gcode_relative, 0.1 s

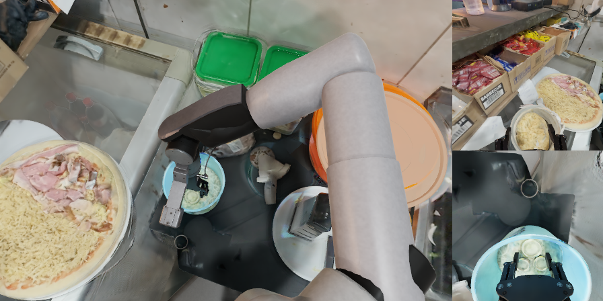R 350 -166 68, -6 10 -99, 86 51 0, 50. L 365 421 451, 74 -33 -59, -40 -92 1, 70. Camera 123 -92 885, 29 -25 -92, -67 -74 0

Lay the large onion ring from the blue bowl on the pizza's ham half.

T1 G91 G1 X-0.3 Y0.0 Z-6.2 A0.0 B0.0 C0.0 S51.3
